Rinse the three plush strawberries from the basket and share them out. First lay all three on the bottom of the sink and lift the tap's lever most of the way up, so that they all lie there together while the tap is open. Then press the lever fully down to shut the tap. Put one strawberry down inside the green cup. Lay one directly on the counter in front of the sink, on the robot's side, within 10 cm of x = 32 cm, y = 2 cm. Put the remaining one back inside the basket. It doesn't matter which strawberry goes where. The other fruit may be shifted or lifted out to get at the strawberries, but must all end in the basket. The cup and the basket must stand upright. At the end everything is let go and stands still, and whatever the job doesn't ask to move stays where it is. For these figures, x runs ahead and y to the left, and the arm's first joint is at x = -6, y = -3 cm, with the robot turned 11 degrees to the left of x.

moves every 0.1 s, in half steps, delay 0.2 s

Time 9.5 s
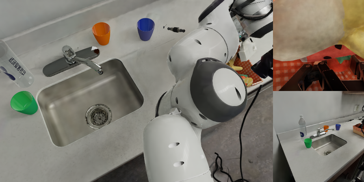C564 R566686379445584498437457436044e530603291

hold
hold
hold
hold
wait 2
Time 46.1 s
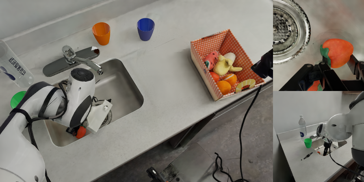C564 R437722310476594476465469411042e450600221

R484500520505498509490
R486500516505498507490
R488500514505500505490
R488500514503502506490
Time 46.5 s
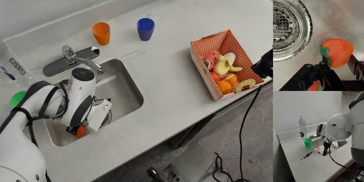C564 R437722311474594477467469411042e450600222

R487500512503502506490
R487500512503502506516
R487500512503502506516
R489500511502502504516
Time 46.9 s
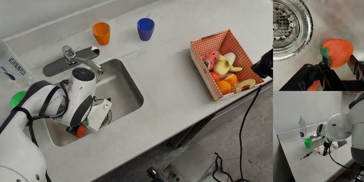C564 R437722311474594477468469410042e450600222

R491500509502502504511
R494496503
R496492499
R497492494
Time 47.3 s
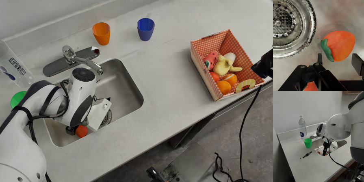C564 R435723313473594479467470410057e451600223

R497492494
R497492494
R497492494
R499494494
R515450504
R532408514
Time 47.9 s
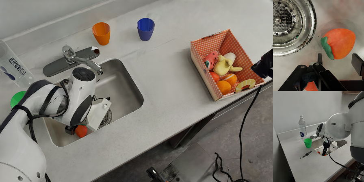C564 R435723313472594479468470410057e451599223

R557372519498498498500
R572350511
R594358494496492497500
R611374482497488492500
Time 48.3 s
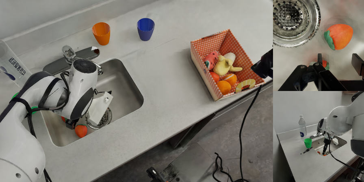C564 R438712318472594481468472410057e452594224

R626394474499486490500
R632408473498484488500
R620424477498486488500
R607434482499486490500
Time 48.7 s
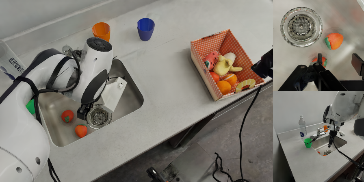C564 R452695320473594480471472408057e455584224

R593440488499488490500
R565452490499490492500
R562452494499490492500
R566450500499490492500
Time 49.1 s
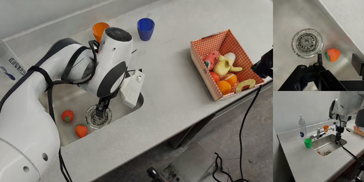C564 R471686319479595479476474406057e456579224

R579444504499490492500
R563450504497492494500
R567448507497492494500
R570448509497492494500
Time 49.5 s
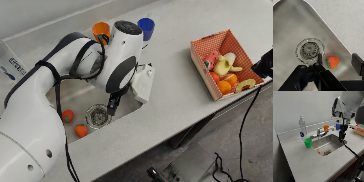C564 R481681319483596479480476405057e457578225

R578442512499490492500
R560450509499492494500
R562448510497492494500
R566448512497492494500
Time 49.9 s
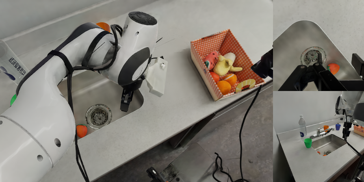C564 R492676322486597479483477404057e458577229

R575444517497490492500e512496531
R559450517497492494500e509498525
R559448521499492494500
R564446526499490492500
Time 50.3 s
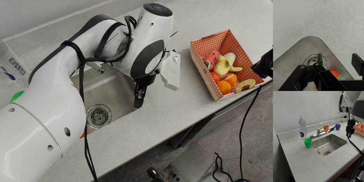C564 R503672323489597479486478403057e460576233

R572442529499490490500
R558448527497492492500
R560448529497492492500
R565446532497490492500
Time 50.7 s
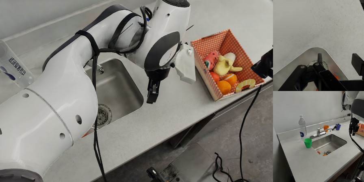C564 R512668325491598480489479403057e462575237

R571442535497488490500
R554448529497492492500
R556448531497492492500
R561446533497490492500
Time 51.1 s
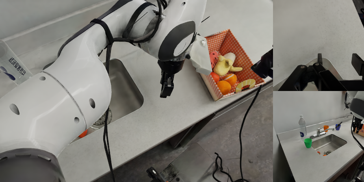C564 R524663330494598480493480402057e465575243

R571444537499488490500
R554450531499492492500
R559450535499492492500
R563452538497490490500
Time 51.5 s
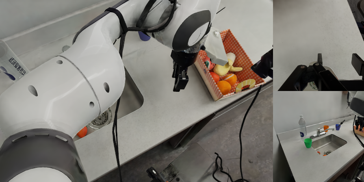C564 R535660333497598481497481402057e469574249

R572450543499490490500e534506548
R557456537499492490500
R561460539497492490500
R568462540496490488500
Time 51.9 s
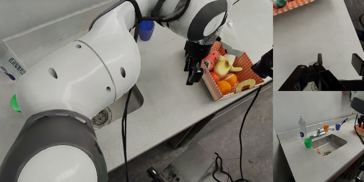C564 R545656338499598482500482402057e473574256

R574464545496488486500
R559470539495490489500
R564482542494490487500
R566490546496490486500
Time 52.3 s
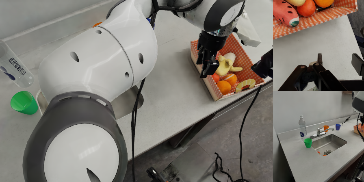C564 R555652343501599484503484401057e479574262

R571496547496490486500
R560496541496490486500
R546510532494492487500
R532520526494492487500
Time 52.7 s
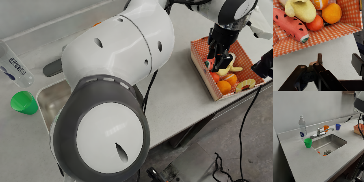C564 R564652347503599485506485401057e484575267

R521526522494492485500
R517528520494494485500
R516524518494494487500
R518520516494496487500
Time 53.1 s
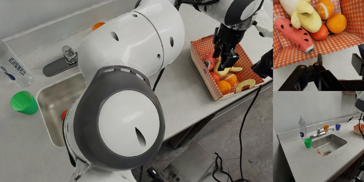C564 R570656350504599486509485402057e489576271

R520516516494496487500
R520516516494496487500
R518518518494496487500
R516518518494496487500
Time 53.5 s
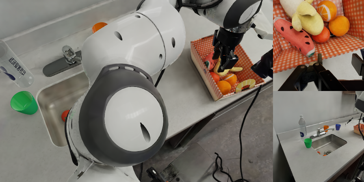C564 R572659351505599485510485402057e490577272

R514514516494496487500
R512510517496496486500
R510506515496496486500
R508504515496498486500
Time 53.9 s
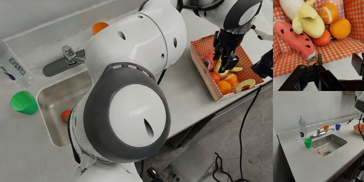C564 R573660351506599485511484402057e490577273

R506504513496498488500
R506504513496498488500
R505504511496498488500
R507504507497500490500
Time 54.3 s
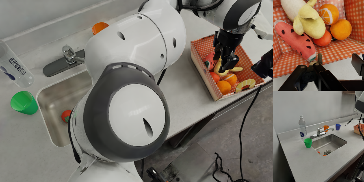C564 R573661352507599485512484402057e490578273

R508504501497502492500
R503502496497504494500
R499500494
R495498495
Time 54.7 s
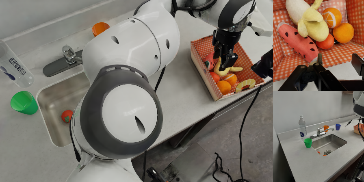C564 R574661354512598484513483402057e489582274

R491496495
R492494497
R492496497
R492498499
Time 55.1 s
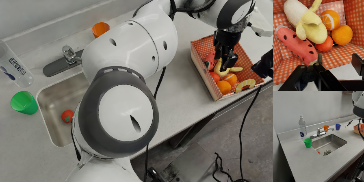C564 R575662353513598483511482402057e489583274

R494500499
R494500499
R496500499
hold
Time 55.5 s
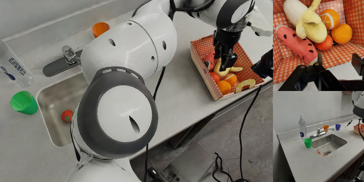C564 R574661353513598483511482402057e488583274

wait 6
R498502496
hold
hold
hold
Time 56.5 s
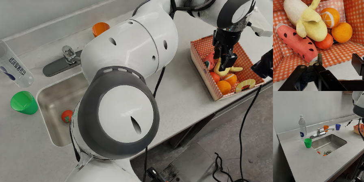C564 R574661353512598484511482402057e488582274

hold
hold
R502530500510496503479
R500556500521492503479
R500564500525492505481
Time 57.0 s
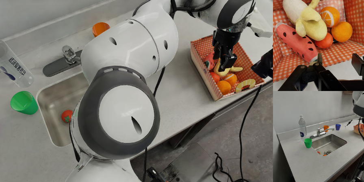C564 R574661353511598484511483402057e488582274

R505564495518492502500
R507552495510492501500
R512542502506494501500e507500505
R515536506504494499500e513498508
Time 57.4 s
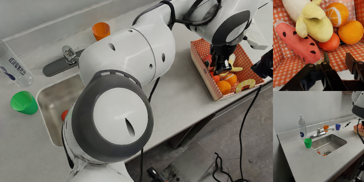C564 R573671353509599492512491401036e486583272

R515530510504494499500
R517524510504494501500
R517518510504496503500
R517518510504496503500
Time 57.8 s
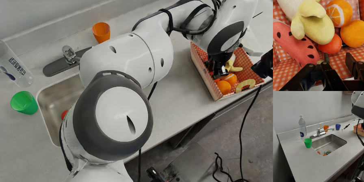C564 R573677352510599493513492401036e485583272

R518518512504496503500
R518518512504494503500e524490511
R516514512504494501500e523486509
R514508512504494501500
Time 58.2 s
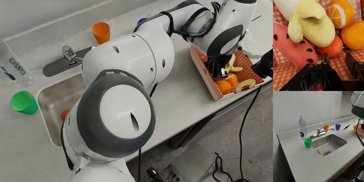C564 R574679352510599493512492401036e486584273

R513502510502494502500
R513500506
R515500504
R515500504
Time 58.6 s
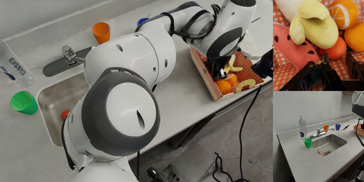C564 R574681353510599494512493401036e487583273

R513498504
R508498503
R503498506
R501498506
